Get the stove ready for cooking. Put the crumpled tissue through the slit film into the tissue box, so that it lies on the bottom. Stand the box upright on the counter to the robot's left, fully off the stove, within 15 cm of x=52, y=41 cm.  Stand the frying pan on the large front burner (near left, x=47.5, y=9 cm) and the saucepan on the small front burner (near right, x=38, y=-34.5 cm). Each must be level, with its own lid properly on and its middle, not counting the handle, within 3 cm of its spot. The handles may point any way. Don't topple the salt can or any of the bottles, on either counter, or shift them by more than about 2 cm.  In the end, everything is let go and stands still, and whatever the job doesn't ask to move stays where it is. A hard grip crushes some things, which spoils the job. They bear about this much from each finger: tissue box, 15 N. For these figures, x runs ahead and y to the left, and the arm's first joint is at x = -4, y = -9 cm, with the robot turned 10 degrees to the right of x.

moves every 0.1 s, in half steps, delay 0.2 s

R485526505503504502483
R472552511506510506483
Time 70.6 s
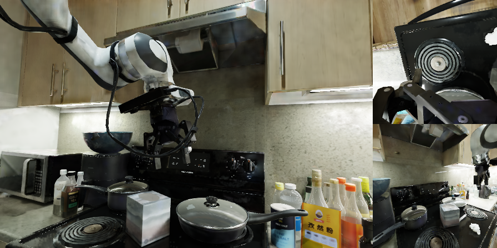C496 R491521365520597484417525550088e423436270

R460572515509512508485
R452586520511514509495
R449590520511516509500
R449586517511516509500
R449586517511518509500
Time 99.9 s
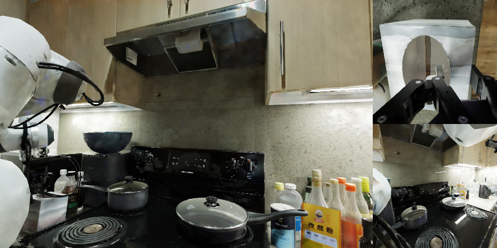C496 R347567441505599513463514408038e415464344

R502486478494498501500
R502492478493498503500
R502492478493498503500
R504492479494498501500
R505492484
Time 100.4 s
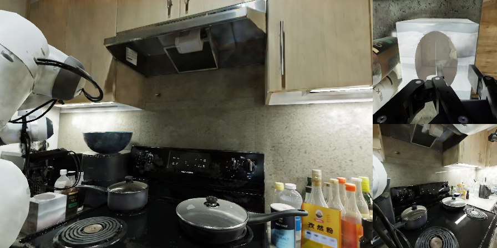C496 R347562441505599514463515408038e415462342

R507494488
R506496494
R505498496
hold
hold
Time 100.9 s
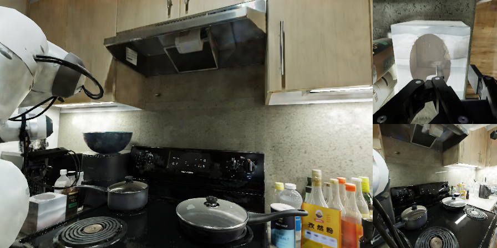C496 R347561438505599512464513408038e416460341

hold
R498502503
R498502503
R498502503
R498502503
R498502503
R498502503
R498502503
R498502503
R498502503
R498502503
R498502503
R519494522499494497530
R543486541500488493531
R541486540500488493528
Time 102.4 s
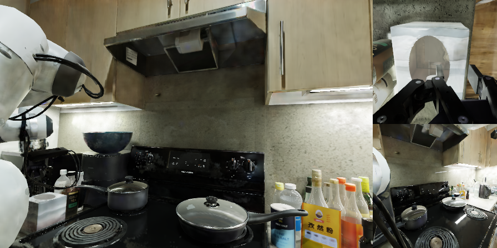C496 R348561438505599511464512407039e416460341

R548484544499488490518
R549486543497486489510
R560486552497482486500
R570486561498480485500
R558490551498484485500
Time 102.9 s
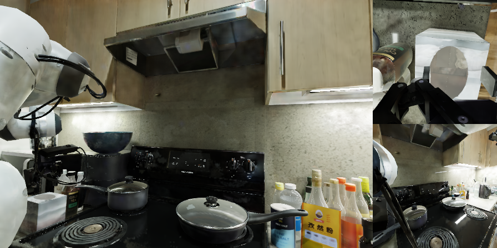C496 R355558444506599512471513405068e418461342

R560490554498484485500
R564490557499482483500
R567488559499482483500
R574488563499482483500
R577488565497480482500
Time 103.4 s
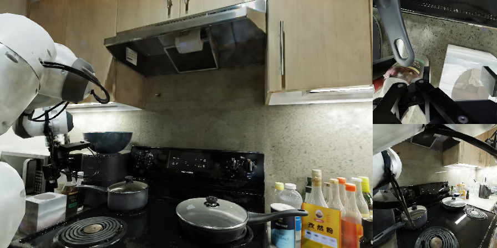C496 R367555453512599513483514403068e420463345

R581488567497480482500
R581492570497478482500
R579498566497478482500
R563502554498484485500
R554508546498486485500
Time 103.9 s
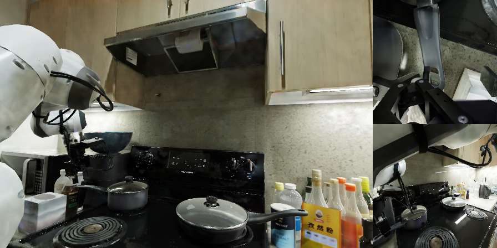C496 R381553464518597514496515401068e422467348

R548510540500486486500
R541510533499488487500
R535514527499490487500
R531516522499492490500
R528516520499494490500
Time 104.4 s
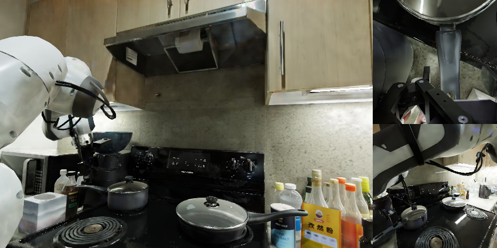C496 R390554470522596516506515401068e423471351

R524516518499494490500
R523514519501494491500
R522514518501494491500
R522514518501496491500
R519512519503496492500
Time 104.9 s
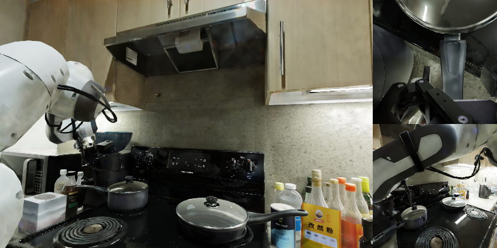C496 R393557472524596515510513401068e423473353

R514508518502496494500
R511504516503498495500
R509502515
R509500515
R508500514
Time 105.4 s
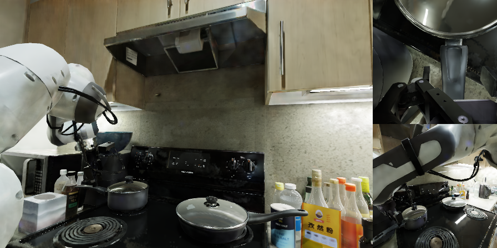C496 R395559473525596515512513402068e423474353

R506502513
R502502508
R500502504
hold
hold
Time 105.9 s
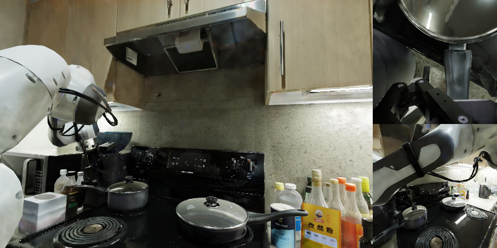C496 R396559474527595517513514402068e423475354

hold
hold
hold
hold
hold
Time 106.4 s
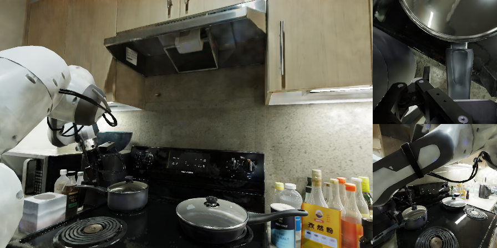C496 R396559474527595517513514402068e423475354

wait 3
R507506488500496500500
R515512476500494500500
R517540480498494499500
R521564485
R520572491
R515574498
R510560499
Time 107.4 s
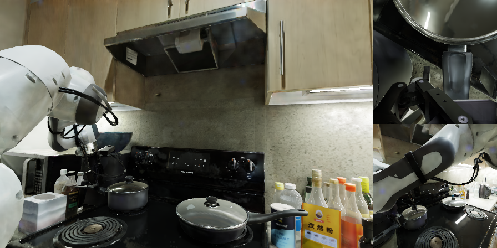C496 R398565474527595517515513402068e424476354

R506544502
R504526500
R503512499
R503504499
hold
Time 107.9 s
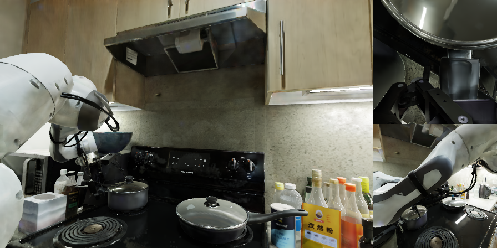C496 R399574474528595517516512402068e424479356

R507502481497488493486
R513502461489476484486
R518500445485466474489
R521494433481460469500
R518490438484470476500
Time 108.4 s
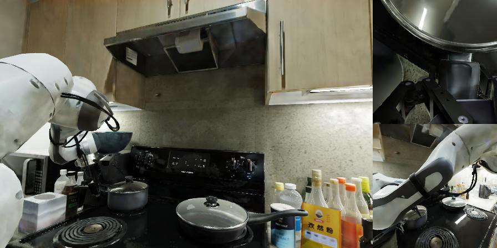C496 R400576473531594517522511403055e424479356

R513488449487482483500
R512486463490490489500
R511486471493494493500
R510488476493496493460
R510490476494496494460
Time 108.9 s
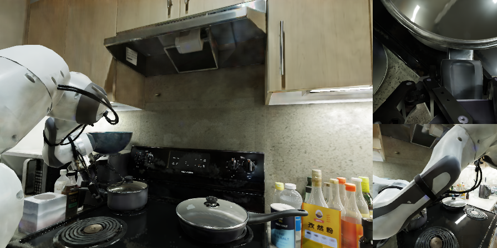C496 R401576468537591518536504407054e424475354

R507490481495498497460
R504494486497498498460
R502496494498500499460
R501496498500500500460
hold
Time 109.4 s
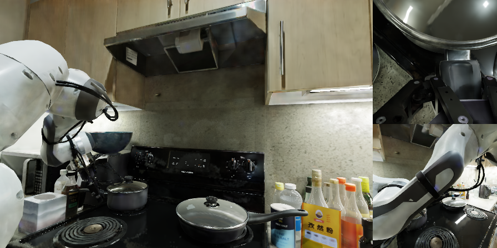C496 R403575465539590516537500407041e424473353

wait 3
R501488503502500497490
R502480504504500490490
R502444504504500490490
R502406504504500493490
R501412506504502493461
R500428507503500495461
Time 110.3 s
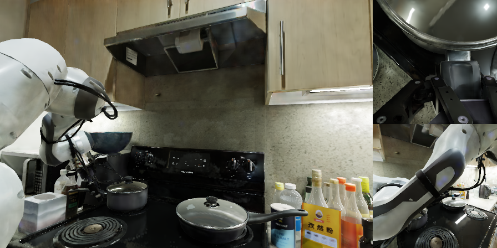C496 R403573464541590516538499407039e423472352

R498450506502500497461
R496470507
R496478507
R496478507
R495478508
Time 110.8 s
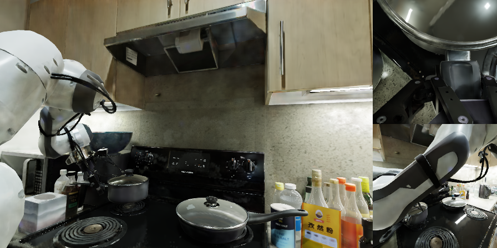C496 R404566464543589516537499407039e423469350

R495480508
R497484508
R500492504
hold
R502504501
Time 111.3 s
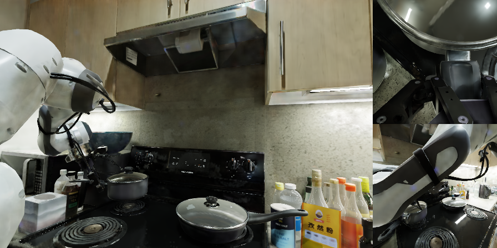C496 R403563465543589517537500407039e422469350

R502504501
R502504501
R513502475500502500490
R526498448500504500490
R538494425500508500490
R545488406502510501490
R546484397505510503490
R543484395507510504490
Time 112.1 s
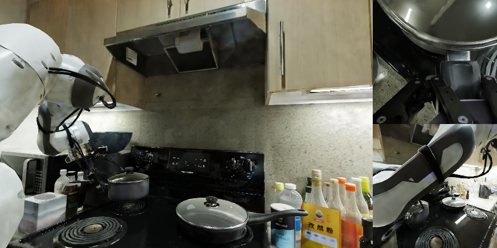C496 R406563460545588515536497407039e423465347

R542486389506510506490
R541488386504510505490
R542488389504510505490
R540486391507512504490
R542486392507512504490
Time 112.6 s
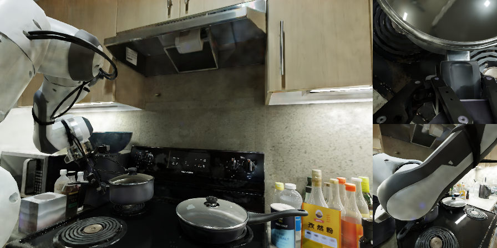C496 R414561444546588512531497405039e427454336

R540486395507512504490
R542486396507510504490
R543484397507510504490
R543484402508510505490
R546484401508512505490
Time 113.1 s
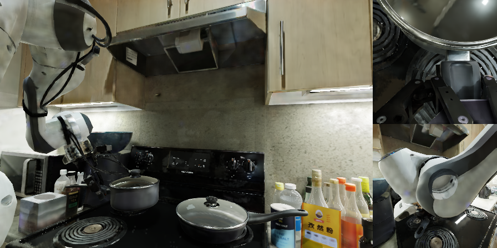C496 R422559428546588509526496404039e429445323

R547484402510512504490
R547484407508512503490
R549484408510512504490
R550484409510510504490
R551484412510510504490
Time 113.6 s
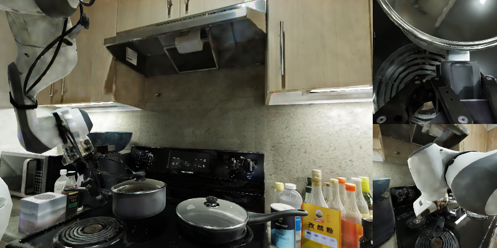C496 R431558411547588506521496402039e429438309

R553482413510510504490
R554482414507508504490
R554482418507506504490
R556484419507506504490
R557486420510506504490
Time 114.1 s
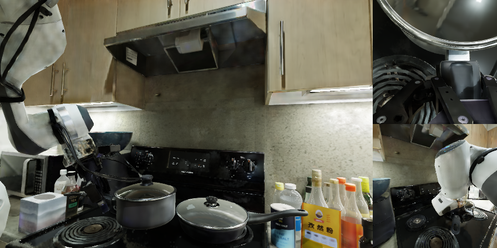C496 R441557396547588504514496401039e428435295

R560486420510508504490
R547486437510506504490
R549488441508506503490
R554492444508506503490
R557496446508506503490
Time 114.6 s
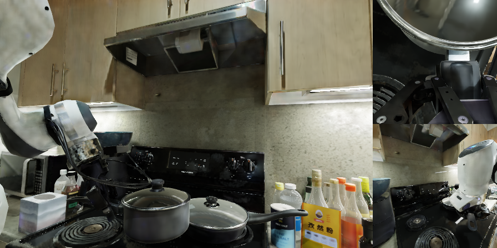C496 R452557381547588501509496400039e427434281

R568502448510506504490
R575506453511506502490
R567504464510504499490
R573510475508504498490
R578516485509504496490
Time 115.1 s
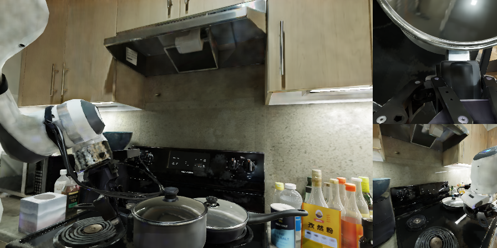C496 R463559370545589498503496400039e426435273

R569514496508502498490
R573522501508504498490
R575530505507504500490
R576536510507504500490
R569536510506504499490
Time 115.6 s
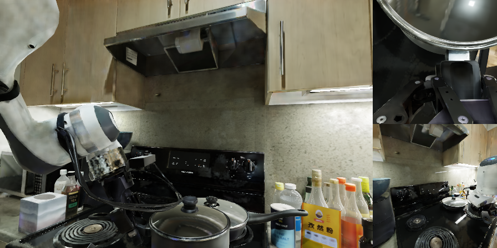C496 R475562365546589497499497400039e427435273

R551538520506504499490
R535534531507504500490
R525530539508504498490
R519526541508504498490
R519522538508504498490
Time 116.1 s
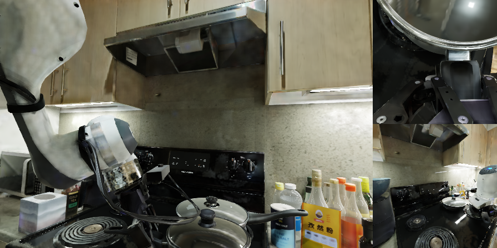C496 R485570363546589496498497400039e430434282

R516518534507502500490
R515516533507502500490
R508516529509502513490
R503516525510502525490
R501512522510502525490
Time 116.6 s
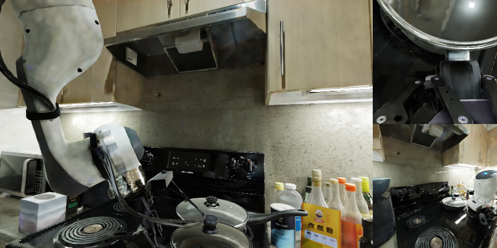C496 R487574366546589496497497400039e434434289

R501508517507502519490
R497512512506502513490
R494514510505502510490
R492514509506500509490
R492514509505500508490
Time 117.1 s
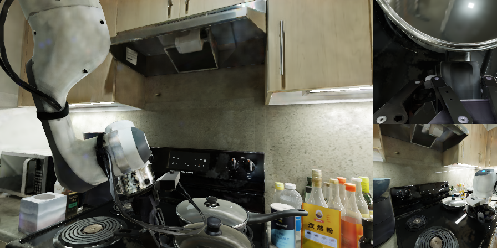C496 R488574368539592497497498400039e435434290

R492514509505500508490
R492514505503500507490
R495510504
R496506502
R497504501
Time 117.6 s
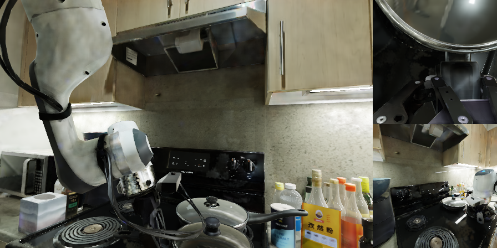C496 R487575368536593498496500400039e436435291

R497504501
R498504499
R498504499
R497504498500500500529
R497504498500500500529
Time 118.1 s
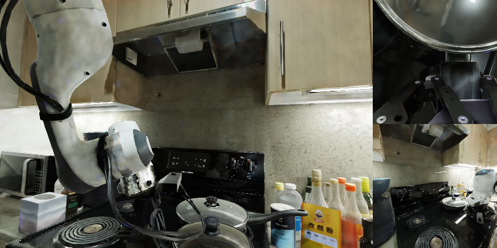C496 R487575369535594499496500400039e436435291

R497504498500500500529
R500502493498502499521
R503498492497502498512
R504496493
R503496495
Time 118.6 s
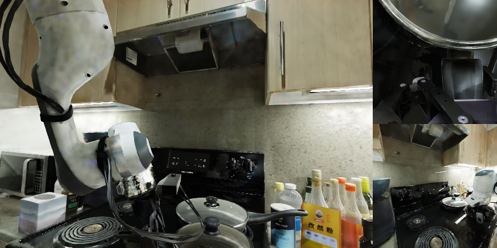C496 R486577369534594500497501400067e437435292

R503496495
R503496495
R503494495
R501494498
R502494501
R501494503
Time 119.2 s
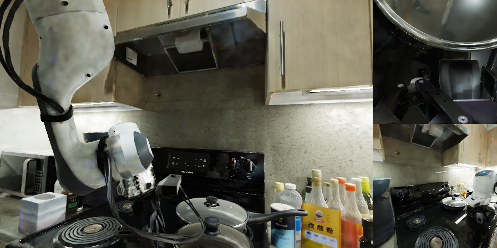C496 R487577369534594499496500400068e437435292

R499482502
R499472502
R492448502
R486428503
R500408519504510505510
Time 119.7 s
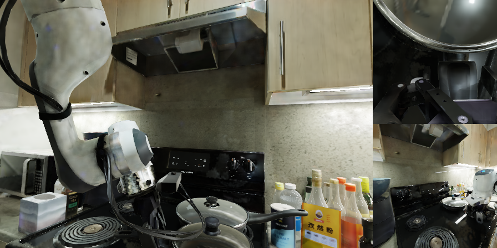C496 R487574368536593498495500400068e435435290

R517396532506520509510
R536404544507526511508
R548418551506530513500
R534454540518564509500
R518484528530598505500
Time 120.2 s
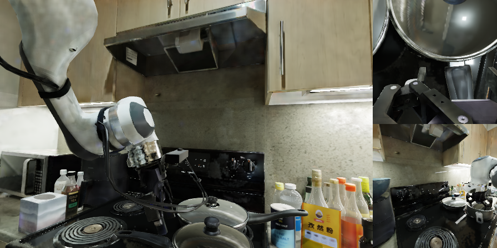C496 R491557372534594497482503402079e431434281

R504506517539626501500
R499516509542640501500
R499514509546646498500
R501512510546648498500
R501512510549650498500
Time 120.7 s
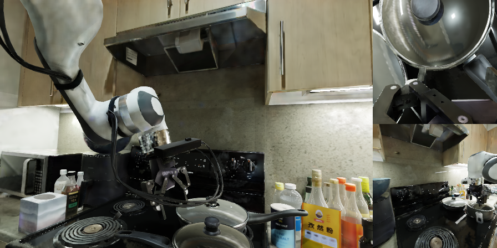C496 R494551375532595496426522437079e431434282

R503510511549650498500
R503510511550650496500
R501510513550650496500
R523500531538616500500
R545488549527582505500
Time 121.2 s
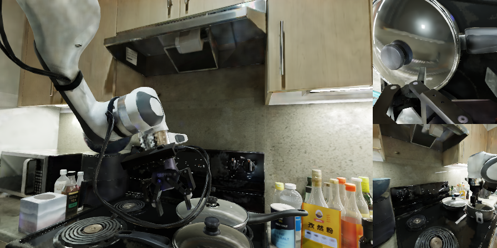C496 R494552375531595494411531532079e429434284

R553484555516552508500
R565490562510540511500
R570500565506534513500
R565506562504528512500
R571514564503528514500
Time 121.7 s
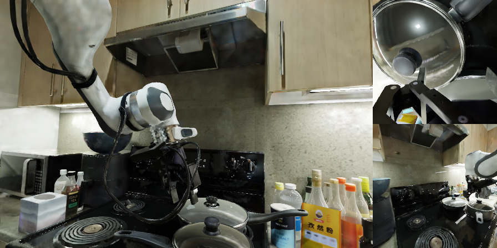C496 R501547381529596495437523574079e431434289

R575518564505530515500
R563520554503526514500
R570524554503526514500
R575526554503528514500
R571526552504526512500
